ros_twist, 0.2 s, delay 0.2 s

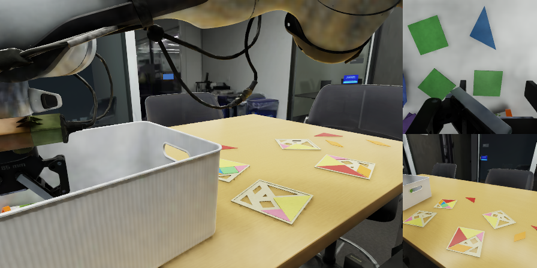R 433 634 48, 0 0 -100, -6 100 0, 75. Camera 26 535 273, 86 -45 -26, -47 -88 -2

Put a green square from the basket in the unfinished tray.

twist: {linear: {x: 0.001, y: -0.001, z: -0.030}, angular: {x: -0.01, y: -0.01, z: 0.00}}
gripper: {position: 0.074}
